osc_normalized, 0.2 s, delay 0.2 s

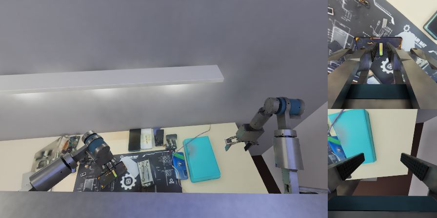R 414 -387 192, -1 -1 -100, 1 -100 1, 92. L 358 284 48, 0 0 -100, 62 -78 0, 24. Base. Camera 55 0 958, 64 -1 -77, 1 -100 2

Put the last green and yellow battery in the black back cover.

[0.000, 0.000, 0.000, 0.000, 0.000, 0.000, -0.97, 0.044, 0.020, 0.037, -0.003, -0.010, 0.008, 0.43, 0.000, 0.000, 0.000]
